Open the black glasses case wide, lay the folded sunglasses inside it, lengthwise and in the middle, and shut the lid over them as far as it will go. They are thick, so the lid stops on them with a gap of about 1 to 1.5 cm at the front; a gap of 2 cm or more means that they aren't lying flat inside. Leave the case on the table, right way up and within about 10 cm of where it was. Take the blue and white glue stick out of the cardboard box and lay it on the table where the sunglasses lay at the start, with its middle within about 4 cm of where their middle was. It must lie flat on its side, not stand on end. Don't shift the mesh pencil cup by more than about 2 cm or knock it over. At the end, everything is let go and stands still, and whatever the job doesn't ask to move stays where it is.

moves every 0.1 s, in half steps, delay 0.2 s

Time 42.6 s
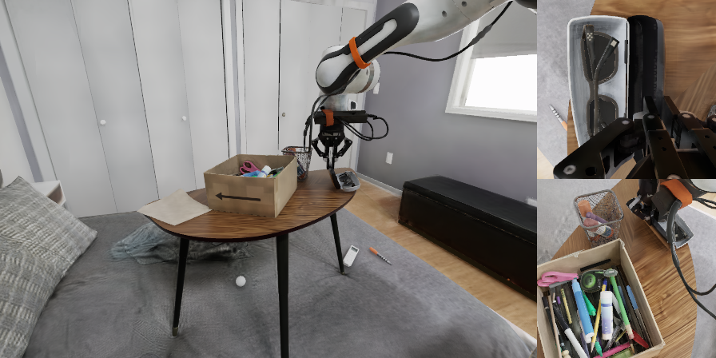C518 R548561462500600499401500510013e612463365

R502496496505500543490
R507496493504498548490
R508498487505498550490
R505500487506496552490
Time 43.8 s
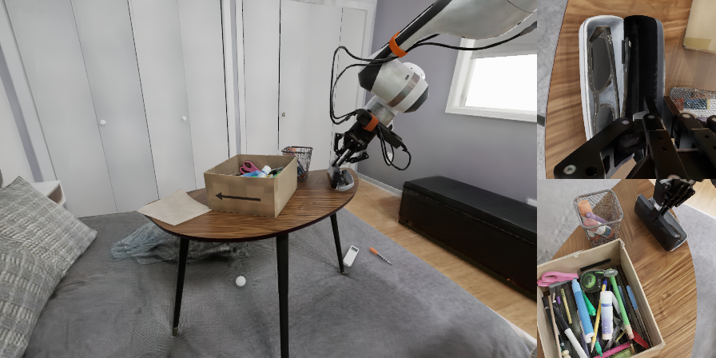C518 R552560462439579507422439510013e626456358

R487500495502494511490
R479496495500494507490
R481496496499496506490
R482494495499496506490
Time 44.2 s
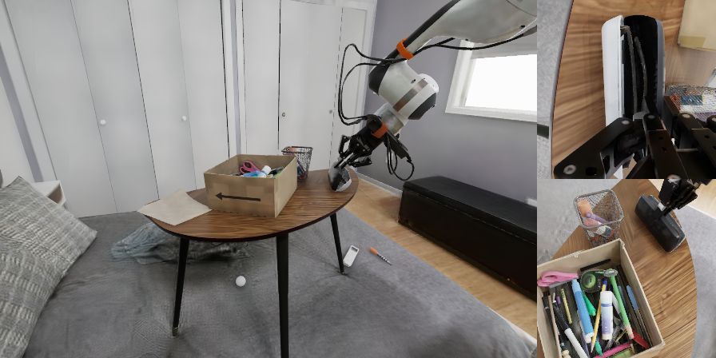C518 R553562462432572509428431509013e628456358

R486496500501496504490
R492496503
R496498505
R497498507
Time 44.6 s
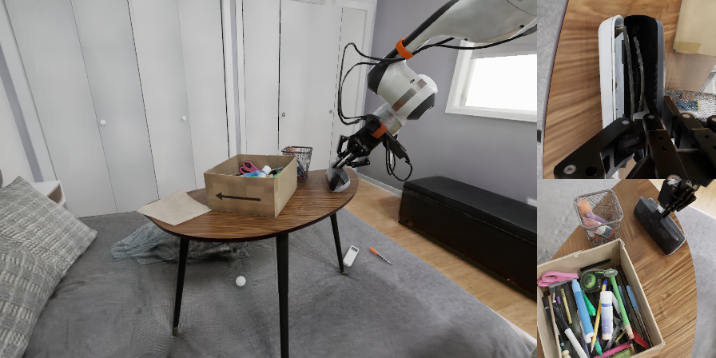C518 R551561461431572508429430507013e627456358

R497498507
R497500507
R497500507
R496500505
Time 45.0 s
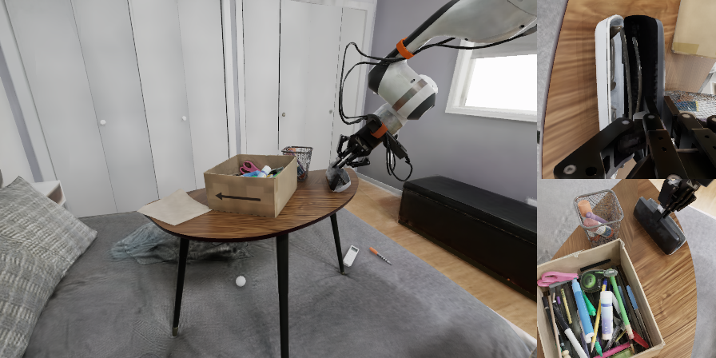C518 R551561461430571507429430507013e628456358

R498502504
hold
hold
hold
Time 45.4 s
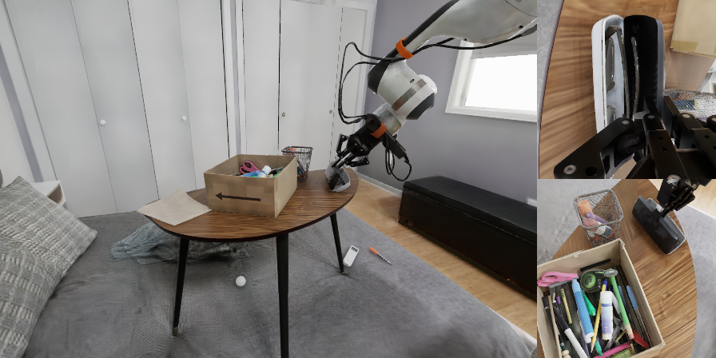C518 R551561462430571508430429507013e628457359

hold
hold
R502502499500500500514
R502502499500500500513
R502502499500500500513
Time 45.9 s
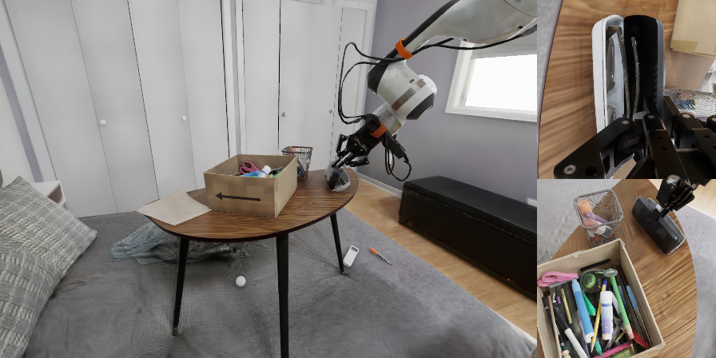C518 R551561462430571508430429507013e628457359

hold
hold
hold
hold
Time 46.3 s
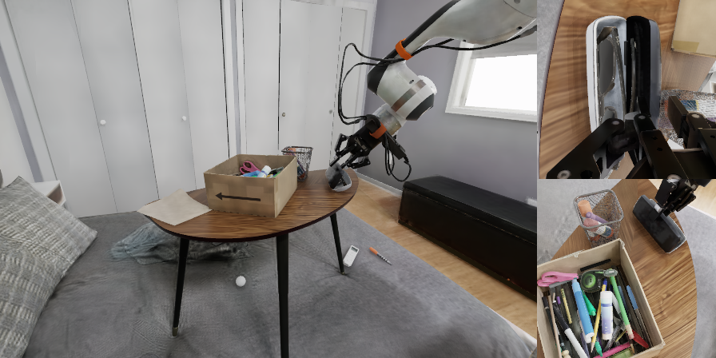C518 R551561462430571507430429507026e628457359

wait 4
R518480498497502485500
R535462495496502469500
R531458496494502456490
R513456494494502448490
R494464492493504447486
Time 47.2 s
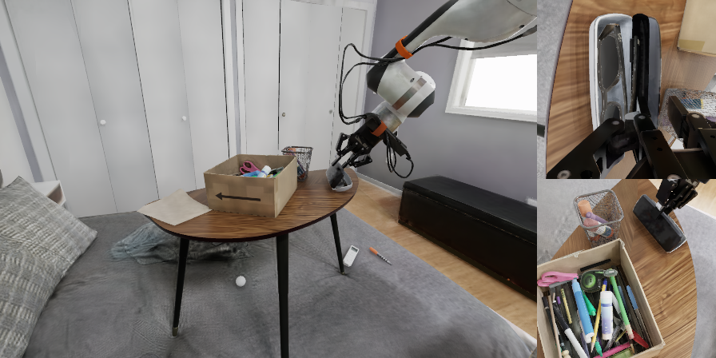C518 R553560462435576506424435507025e627456358

R486476493492504445494
R486490497492504445494
R491500504493506444500
R493510512493506444500
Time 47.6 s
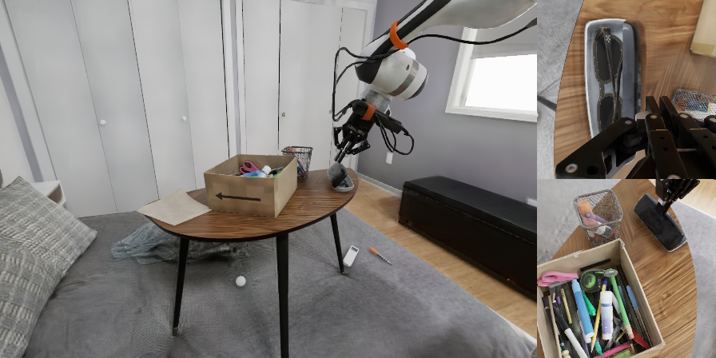C518 R553555461457590504410457507009e625455355

R494518516493506444500
R510532518495506450500
R521540520497506456500
R528542517498506465500
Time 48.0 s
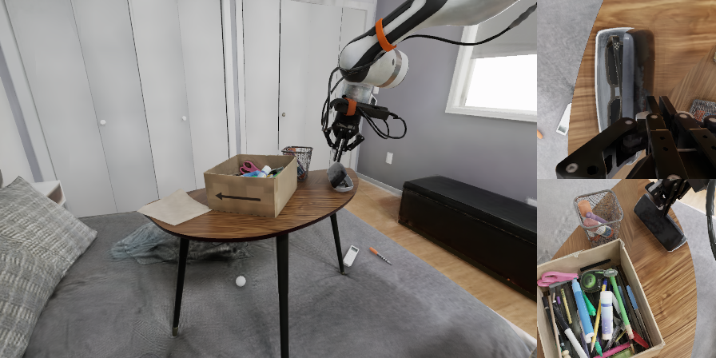C518 R552555459482598501402482508008e621457358

R527538515499506477500
R523532513502504484500
R518526509502504489500
R514522507503504491500
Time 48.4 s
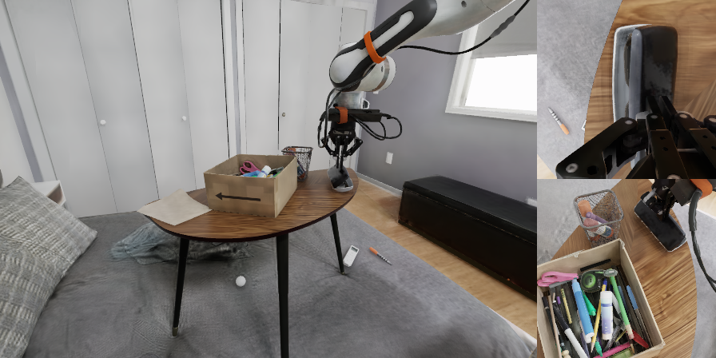C518 R555561460496600499400496509008e618460362

R512520507503504493500
R511522505503504493500
R512522504504504495500
R509520503506502494500
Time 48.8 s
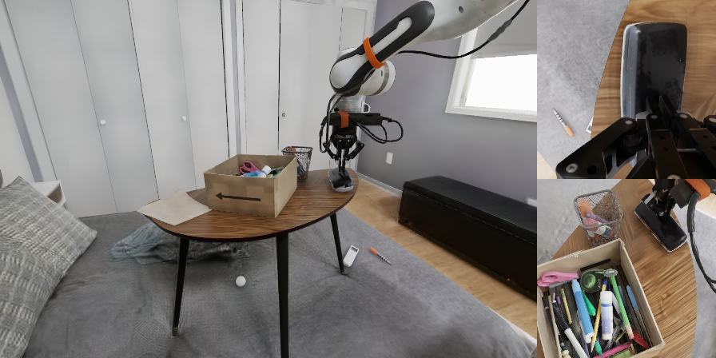C518 R557563460498600498400498509008e617461363

R508518504506502494500
R507516503507502496500
R505516504507502496500
R505516504507502496500
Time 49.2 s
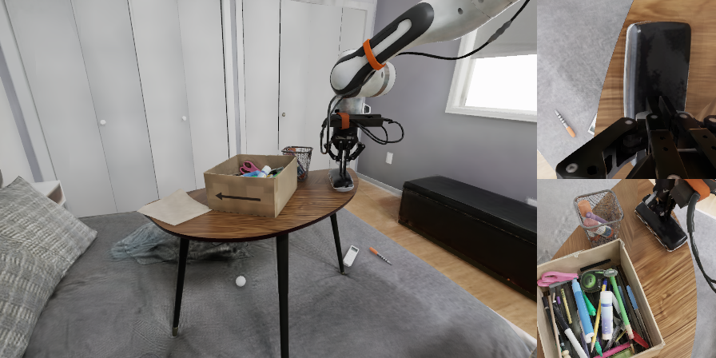C518 R558564461498600497400498509008e617461363

R504516502505502497500
R503514501504502495500
R502510499
R500508500
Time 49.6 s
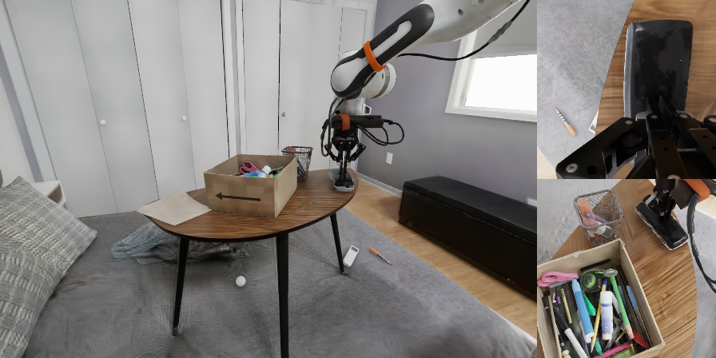C518 R558565461499600498400499509008e617461363

R500508500
R502508499
R502508499
R502508499
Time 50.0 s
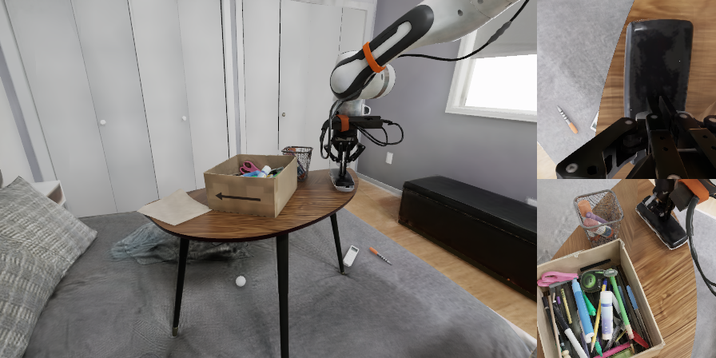C518 R558565461500600499400500510008e617461363

R487464492502502499512
R474420486500502500512
R444386475500506500520
R425362464500510500511
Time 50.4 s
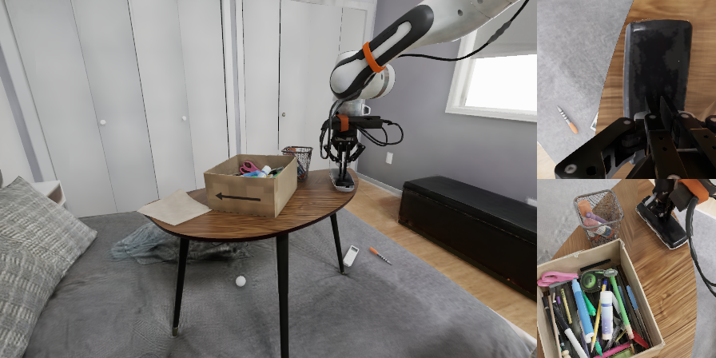C518 R558565461500600500400500510016e617461363

R412384456499516498515
R407416452497520499505
R411448454496522498500
R437470471496518498500
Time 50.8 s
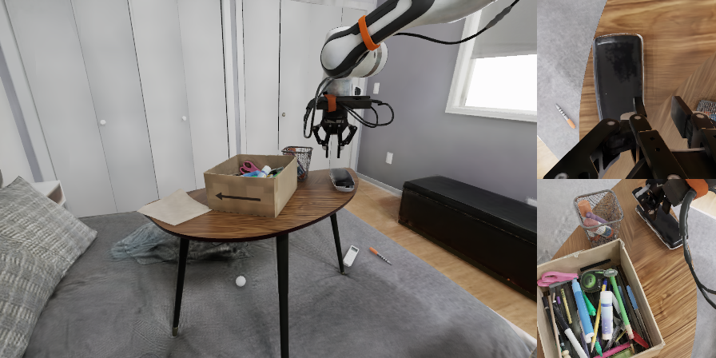C518 R547549457499600502401499515034e615459359

R437478475496518498500
R431480477496520498500
R420480472496522498500
R434480477496518498500
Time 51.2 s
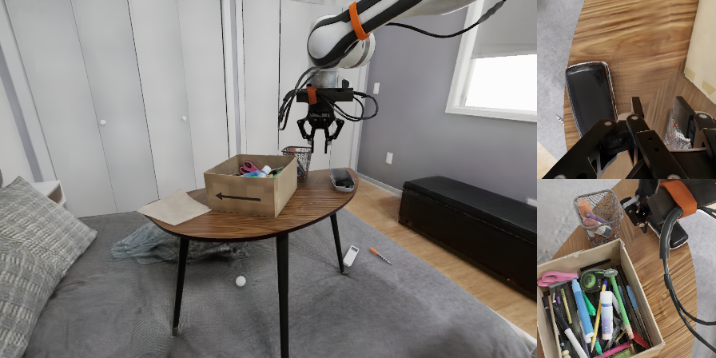C518 R536545450499600502403499524036e612459358

R430480475496518498508
R427478474496520498508
R418476471498522497507
R432478478498518497500
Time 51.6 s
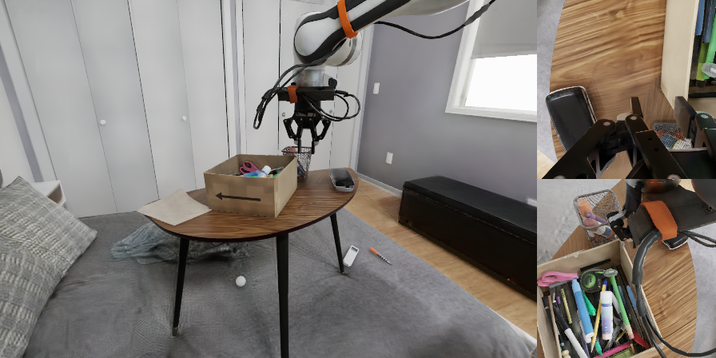C518 R525544446499600501406498533041e608461358

R429478478498518497500
R427478477496520498500
R421476476496522498500
R433478480496518498500
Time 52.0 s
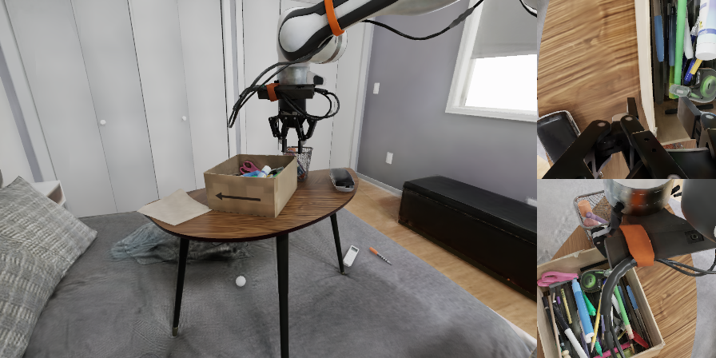C518 R515543441499600501409498542044e604463359

R439480481498516497508
R447482485498514497508
R453482488498514497506
R459482489496512498500
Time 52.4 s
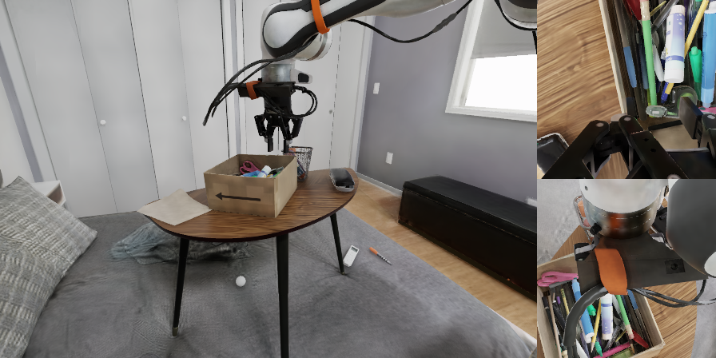C518 R505541437499600501413498549049e599466360

R467484491496510498500
R474484494496508498500
R478484496496506498500
R481484496498506497500
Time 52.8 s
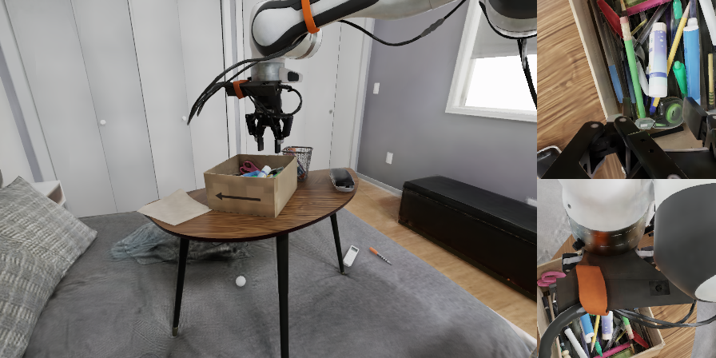C518 R499540435499600501416499554053e595469361

R481484493498506497500
R481486493498506497500
R487486495496506498500
R492488498
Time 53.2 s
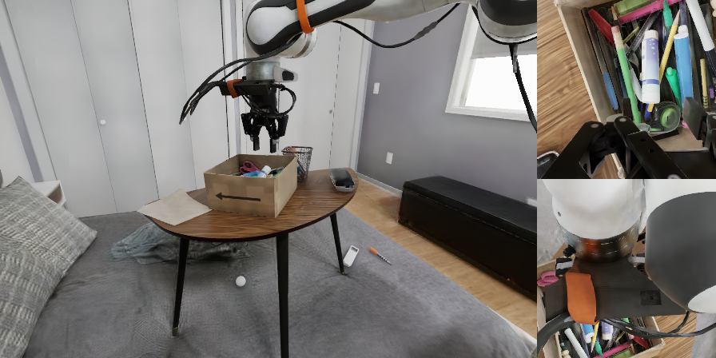C518 R496540434499600501417499556053e593471361

R498488501
R500488500
R500488500
R502488499
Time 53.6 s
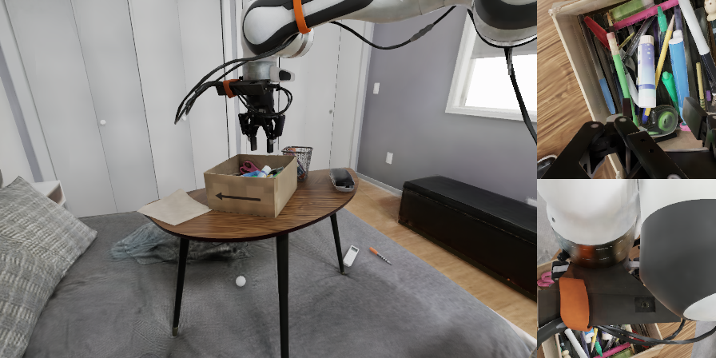C518 R494540433499600501418499557053e592472361

R500488500
R497492499
hold
hold
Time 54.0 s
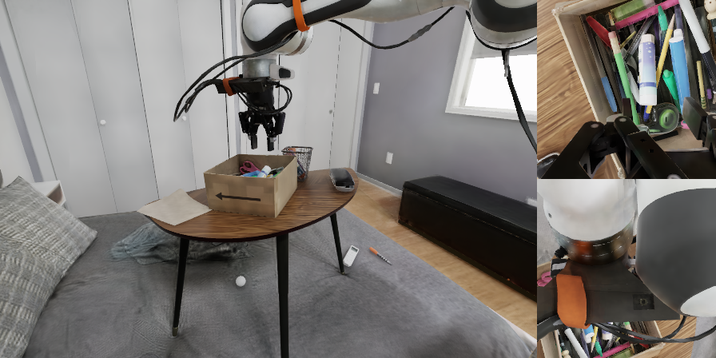C518 R494538433500600500418500558053e591473362

hold
hold
R504500502
R503500501
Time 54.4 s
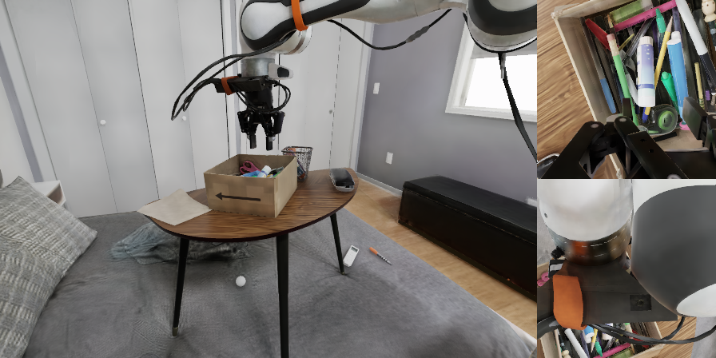C518 R494538433500600499418501558053e591473362

hold
hold
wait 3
R501530497503500501487
R498554494503500501487
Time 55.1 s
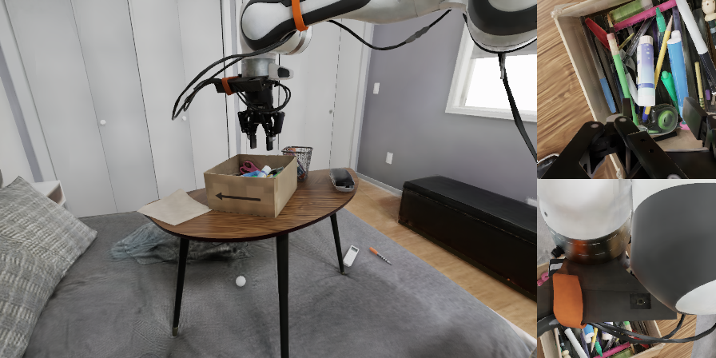C518 R494538433500600499418501558053e591473363

R498564494503502501490
R498568494503502501495
R498560494503502501495
R498552497501502502495
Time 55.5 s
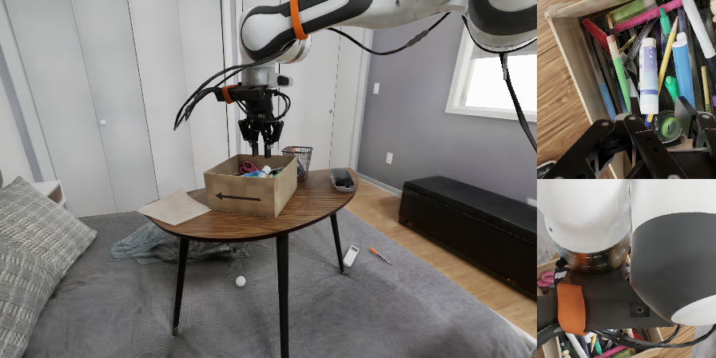C518 R494544433501600499419501558039e591473363

R498540497
R497534499
R497528502
R497526502
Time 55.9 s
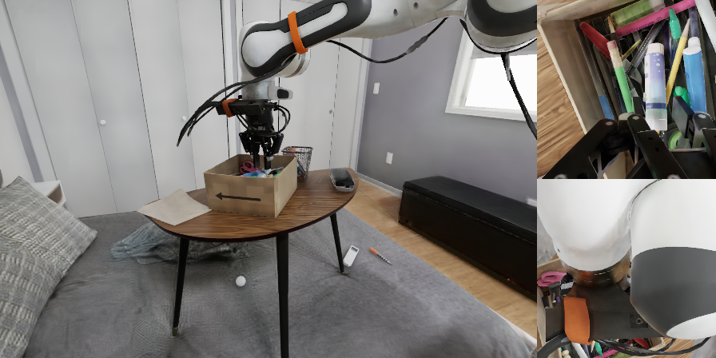C518 R494551432501600498419502558034e591474363

R497526502
R498526504
R498526504
R498522504
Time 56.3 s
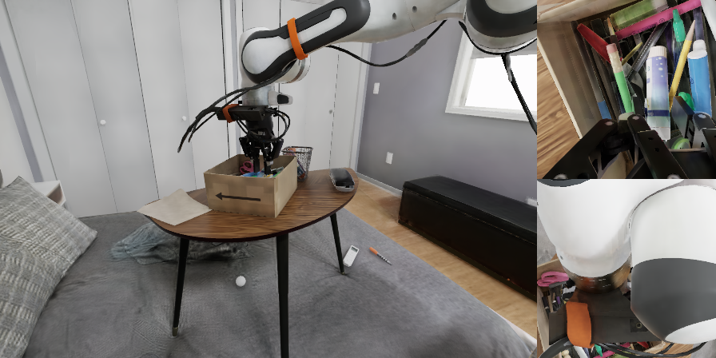C518 R494555432501600498419502558034e590474363

R499516506
R499510506
R499506506
R499506506
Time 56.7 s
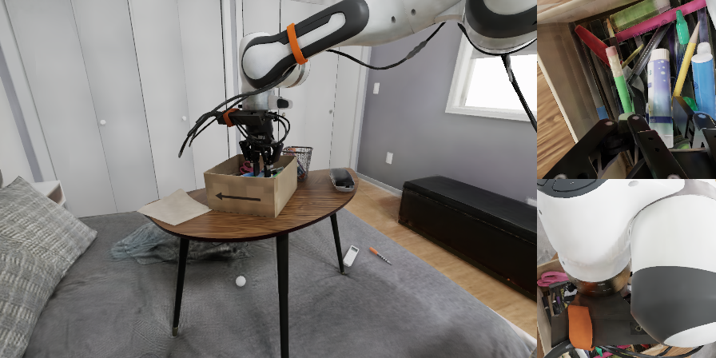C518 R494557432501600498419502558034e590474363

R501506504
R502504503
R504500502
R503498501
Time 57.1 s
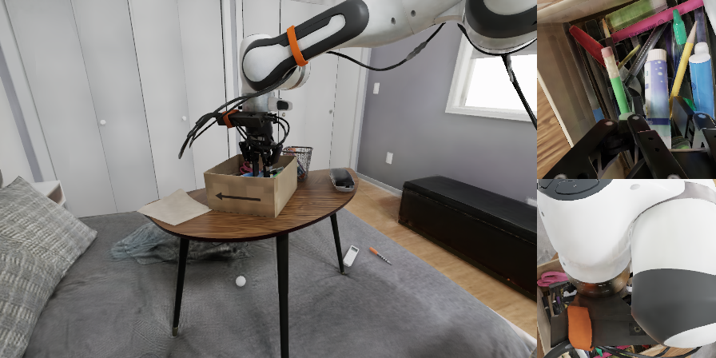C518 R493558432500600499419501559034e590474363

R503498501
hold
hold
hold
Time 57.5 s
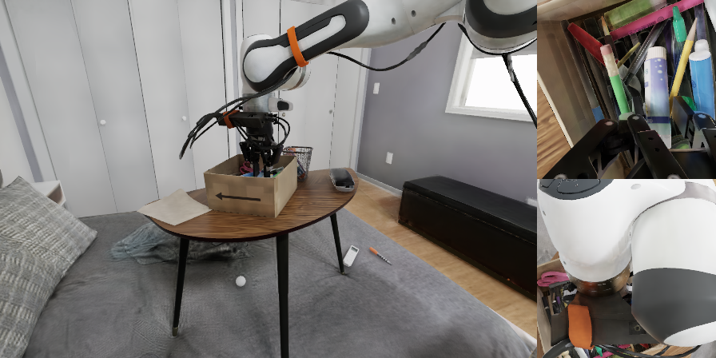C518 R493558433500600499419500559034e590474363

R499498496
R499498496
R499498496
R499498496
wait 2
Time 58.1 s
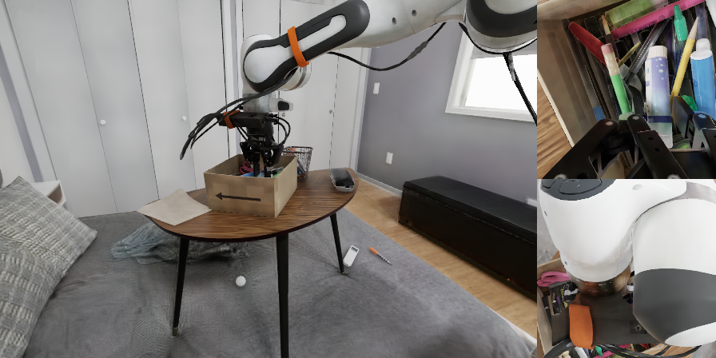C518 R494558433500600500419500559034e591474363

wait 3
R500500500500500500466
R500500500500500500466
R500500500500500500469
R500500500500500500479
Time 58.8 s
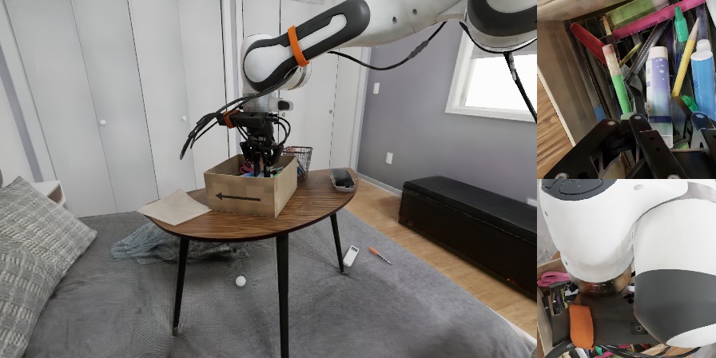C518 R494558432500600500419500559026e591473363

R502502499500500500485
R502500499500500500485
R502500499500500500485
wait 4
R502496499
R502490499
R502486499
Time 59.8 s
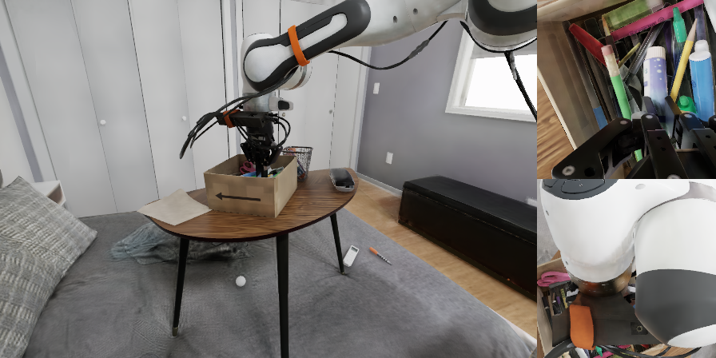C518 R493557432500600500419500559015e591473362

R502480499
R502476499
R502476499
R502476499
R502474499
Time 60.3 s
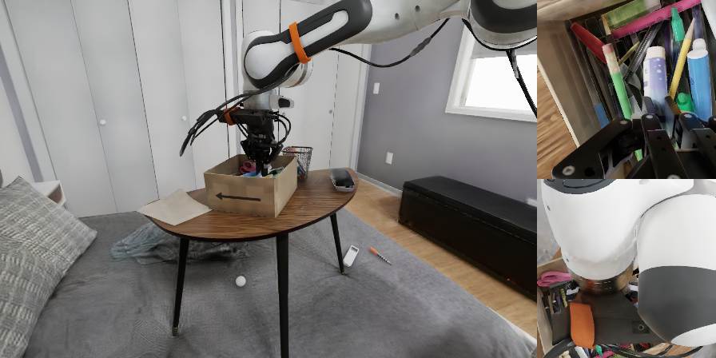C518 R494556432499600501419499559015e591473362

R501476497
R499480498
R497486499
R497490499
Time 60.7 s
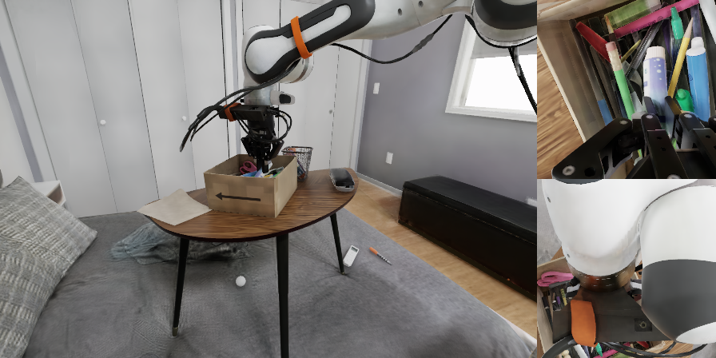C518 R494553432499600501419499559015e592472361

R496492501
R496492501
R494492502
R495494503
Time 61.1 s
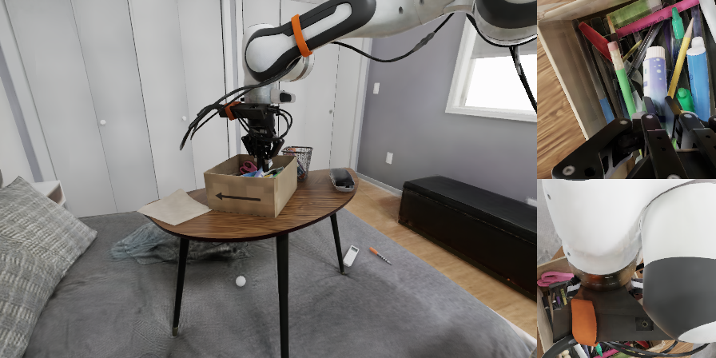C518 R495553432500600501419499559015e592471361

R493498504
R495502503
R495506503
R495506503
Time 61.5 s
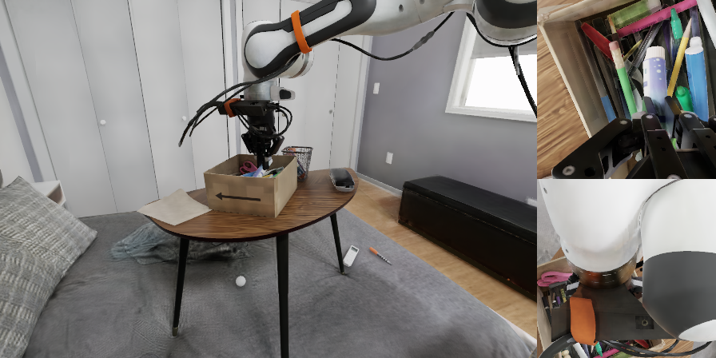C518 R495551432500600500419500559015e592471361

R497506502
R497502502
hold
hold
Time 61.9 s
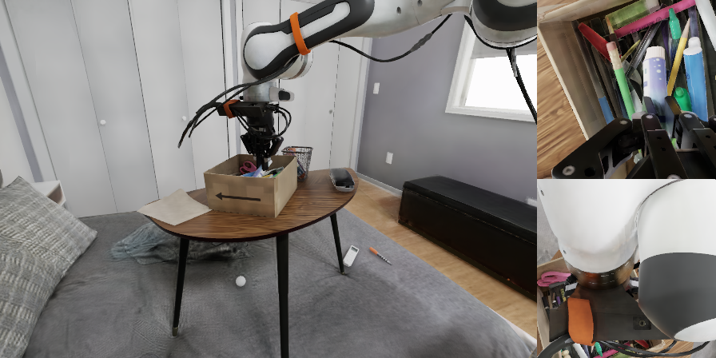C518 R494552432500600500419500559015e591472362

hold
hold
hold
hold
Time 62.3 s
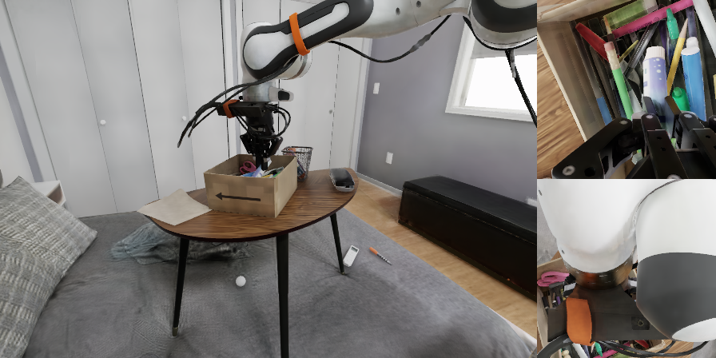C518 R494552432500600500419500559015e591472362

R503456498
R504410499
R530402501491498508490
R555412503484498516490
R571440505481498518490
R593472509477498520490
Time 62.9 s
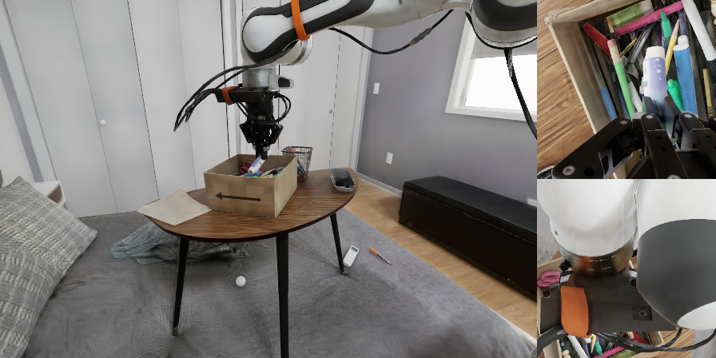C518 R494542432498600498419500559015e593471362

R603498503475498524490
R600510495477498523490
R601514492476498526490
R601514489476500526490
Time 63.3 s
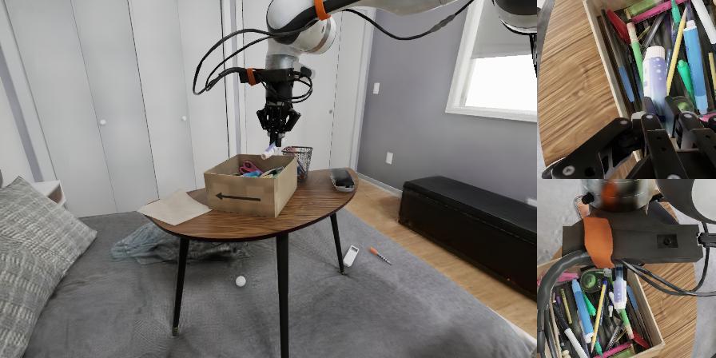C518 R505536435488598485419499558015e601467362

R594512489479500526490
R591528492481500525490
R588542491481500522490
R581552488483500521490
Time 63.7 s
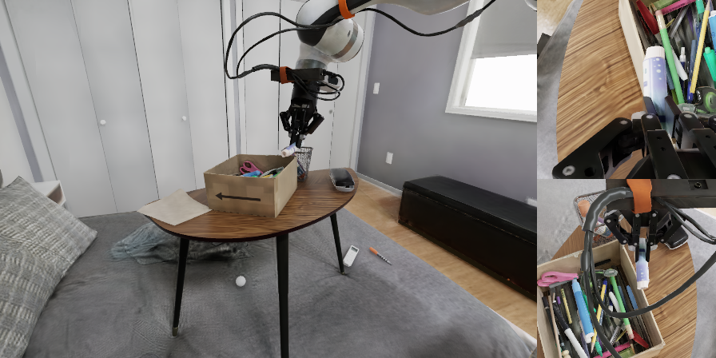C518 R519538437476593472418497558015e610463362

R558572490488502515490
R537584490494502509490
R518596490499502506490
R504600492
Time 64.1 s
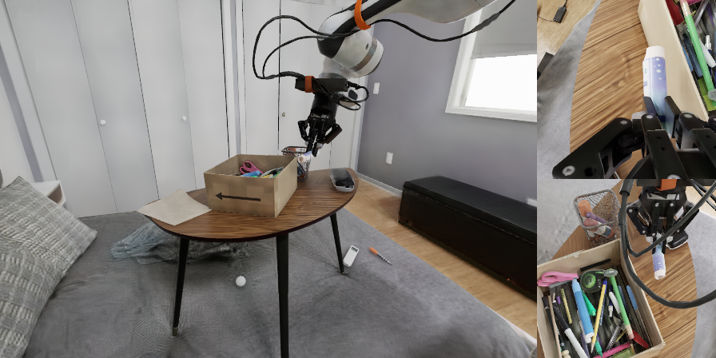C518 R529545437467587462418494557015e615462364

R499596496
R499586498
R497572499
R497548499
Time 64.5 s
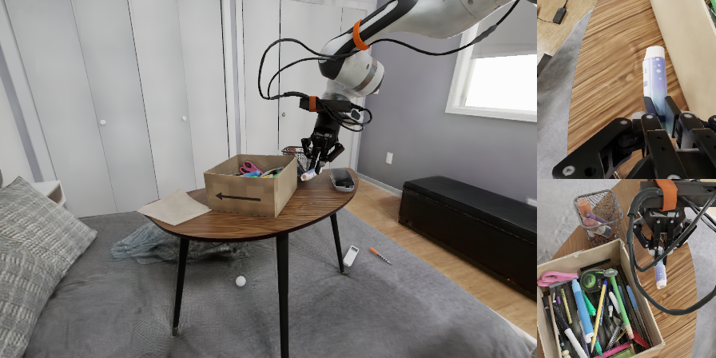C518 R530558436466586461418494557015e615463366

R497540499
R500534500
R500534500
R499532498
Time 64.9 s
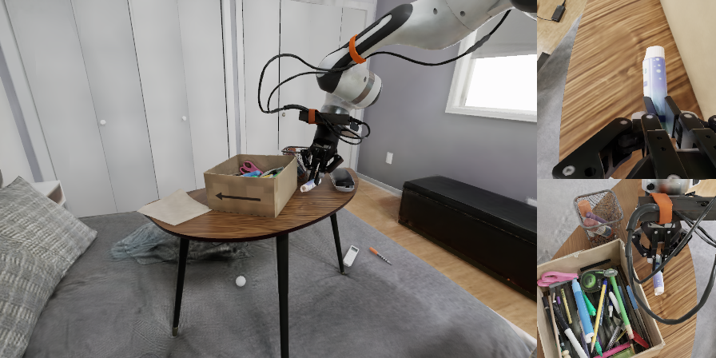C518 R530565436466585461418494557015e613465368

R499532498
R499532498
R499530498
R502528499
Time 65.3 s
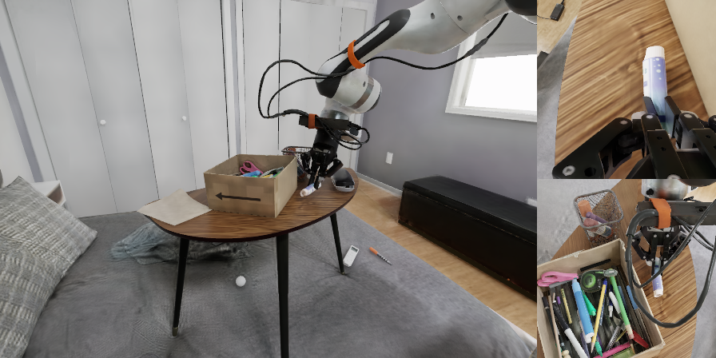C518 R530568436466585461418494557015e613465369

R502522499
R502516499
R501512497
R501510497
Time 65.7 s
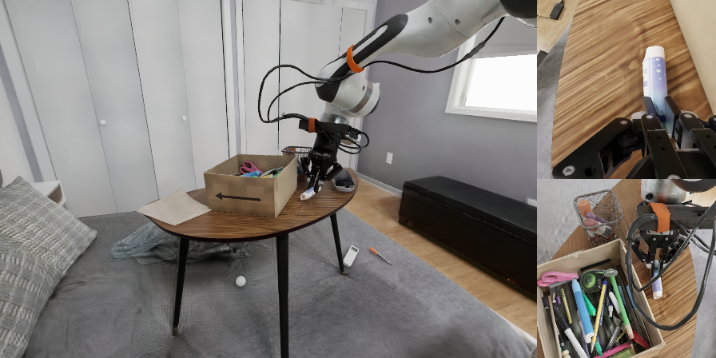C518 R530571436466585461418494557015e612466369

R501508497
R502504496
R503498498
R505496497
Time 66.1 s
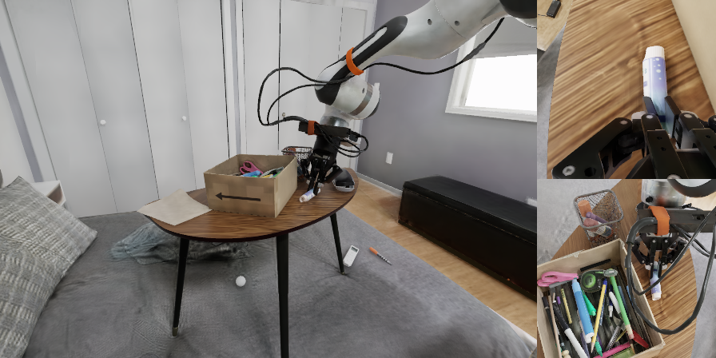C518 R529573436466586462419493558015e612466369

R505496497
R503496498
R502496499
hold
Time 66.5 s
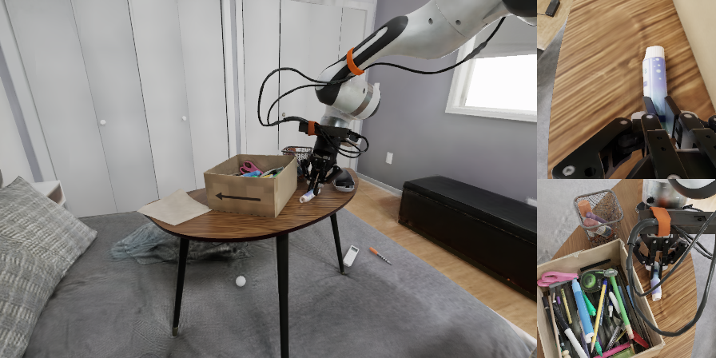C518 R530573436466586463419493558015e613466369

hold
hold
hold
hold
